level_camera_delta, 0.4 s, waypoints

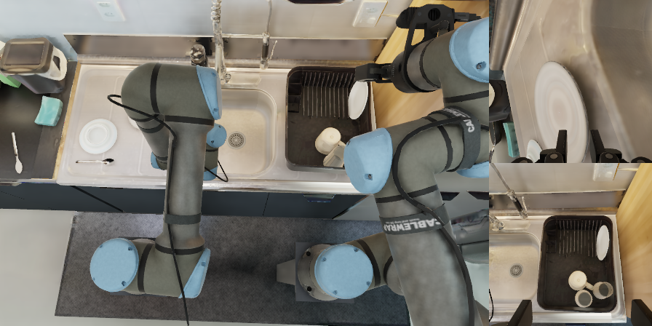R 284 606 385, 0 89 46, 100 1 -3, 88. L -316 1165 554, -70 56 44, 48 83 -30, 23. Camera 1204, -1 95 31, 100 1 0

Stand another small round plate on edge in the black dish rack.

L492512505500500500501
